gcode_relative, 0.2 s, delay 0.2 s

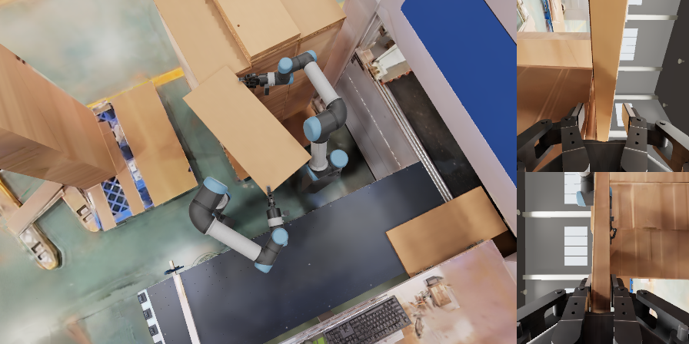R 19 -52 415, -97 22 0, 0 0 -100, 18. L -625 71 410, -33 -94 0, 0 0 100, 45. Camera 196 -194 1941, -18 8 -98, 42 91 0

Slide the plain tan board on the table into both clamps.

T1 G91 G1 X0.0 Y0.0 Z0.0 A0.0 B0.0 C0.0 S0.0
T2 G91 G1 X-2.0 Y-4.8 Z0.3 A0.0 B0.0 C0.0 S44.6
